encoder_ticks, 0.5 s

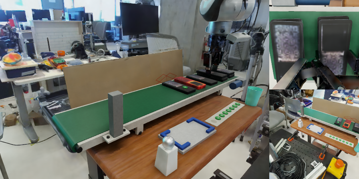R joints -19 53 -9 -74 9 127 -34, 674 -326 78, 0 0 -100, -7 100 0, 53. Camera 251 422 295, 75 -55 -37, -59 -81 2
1827,2651,1946,1207,2145,3490,1662,53

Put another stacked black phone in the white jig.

1895,2548,1914,1099,2159,3489,1845,35
